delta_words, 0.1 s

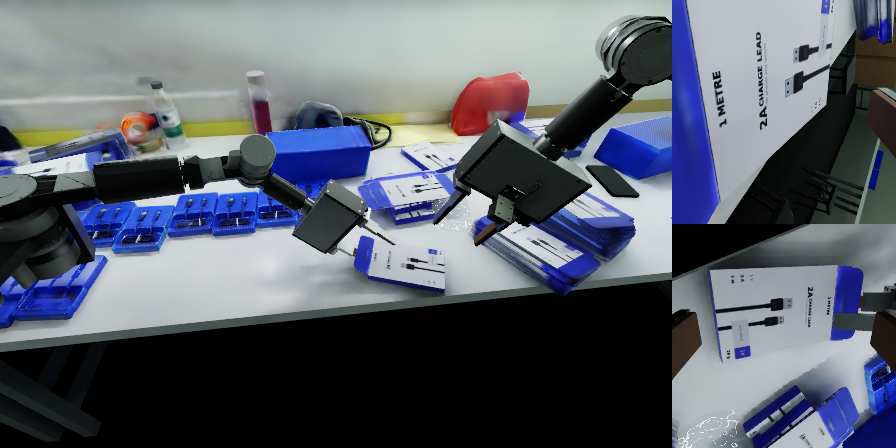R 205 362 381, -40 91 9, -89 -41 20, 73. L 87 485 446, 84 52 -19, 50 -86 -12, 74. Base. Camera 536, 0 68 73, 100 0 0

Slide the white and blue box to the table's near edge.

R right 0 tipaway 0 open 1 L left 6 up 3 away 1 B500500500
